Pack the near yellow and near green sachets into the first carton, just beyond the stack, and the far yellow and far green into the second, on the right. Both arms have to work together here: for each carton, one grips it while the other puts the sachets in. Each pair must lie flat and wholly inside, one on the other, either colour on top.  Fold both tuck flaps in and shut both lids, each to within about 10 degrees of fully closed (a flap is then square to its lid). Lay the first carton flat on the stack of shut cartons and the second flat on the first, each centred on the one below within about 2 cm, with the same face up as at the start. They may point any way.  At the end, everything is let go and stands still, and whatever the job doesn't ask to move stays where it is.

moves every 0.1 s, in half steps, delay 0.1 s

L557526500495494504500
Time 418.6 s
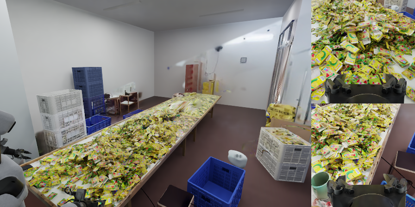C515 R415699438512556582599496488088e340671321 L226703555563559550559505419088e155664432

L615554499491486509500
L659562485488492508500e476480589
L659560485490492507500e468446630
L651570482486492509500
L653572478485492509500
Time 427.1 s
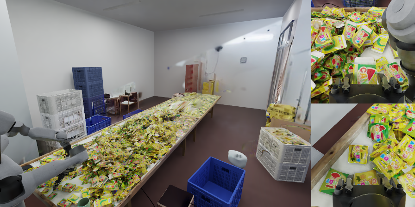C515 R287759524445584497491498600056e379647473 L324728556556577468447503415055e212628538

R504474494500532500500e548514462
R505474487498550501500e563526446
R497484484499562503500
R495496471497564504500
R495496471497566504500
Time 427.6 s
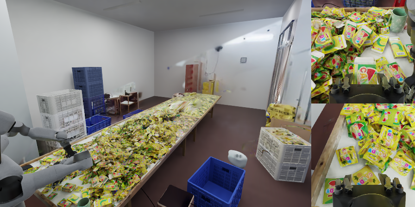C515 R290755525450584521534497594063e389652464 L324728556556577468447503415055e212628538

R497498475497566504500e516544473
R493496475500564504500e499534494
R500496480500566500500
R495498476497566504500
R492496477499566503500e460540532
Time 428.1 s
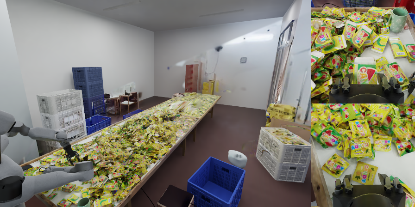C515 R291755522473584547585497553063e392666459 L324728556556577468447503415055e212628538

R499498478499566503500e446524550
R496500486498534501500
R496504491498508501500
hold
hold
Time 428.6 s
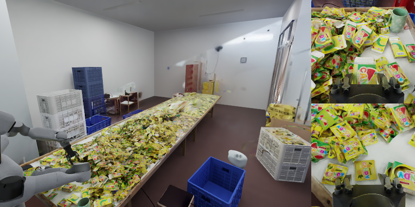C515 R290754520490584554598499521063e384672464 L324728556556577468447503415055e212628538

R501502497
R501502497
hold
R503516501500492500500
R504530503500484500500
R511530504499492498500e499458516
R509522505e487450528
R503512505
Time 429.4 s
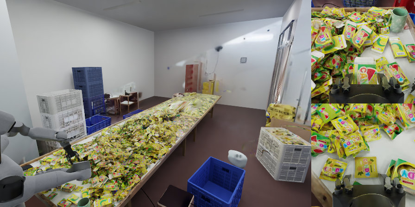C515 R290759519486584553596499527063e385669465 L324728556556577468447503415055e212628538

R504512500
R501504502500500500460e490470516
R499500503500500500460e488462521
R504498503499498498460
R503498501500500500460
